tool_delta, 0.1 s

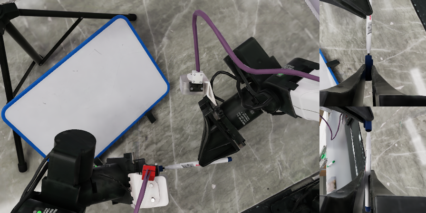R 80 642 86, -78 35 -51, -8 76 65, 9. L -17 640 58, 83 51 22, 14 19 -97, 12. Camera 755, 0 96 28, 100 0 0

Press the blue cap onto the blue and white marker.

R500500500500500500491 L501499502500501500488
